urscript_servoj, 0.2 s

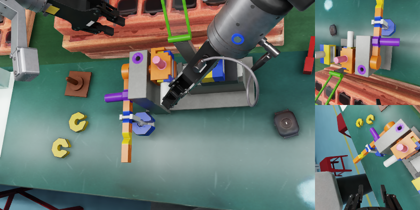R joints 114 54 -128 -113 109 50 28, 270 -57 240, -30 61 -73, 68 -40 -61, 35. L joints -109 45 127 -93 3 -40 -33, 423 99 195, 2 -49 -87, -14 86 -48, 31. Camera 149 -197 696, 21 34 -92, 8 -94 -34
servoj([1.9960, 0.9468, -2.2259, -1.9736, 1.9006, 0.8745, 0.4928]) # right
rq_move(128) # right
servoj([-1.9023, 0.7806, 2.2227, -1.6208, 0.0501, -0.6948, -0.5804]) # left
rq_move(143) # left

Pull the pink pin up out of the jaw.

servoj([1.8235, 1.0725, -2.2872, -1.9721, 1.9988, 0.6567, 0.5153]) # right
rq_move(126) # right
servoj([-1.9211, 0.8120, 2.2454, -1.6894, -0.1084, -0.5657, -0.6405]) # left
rq_move(145) # left
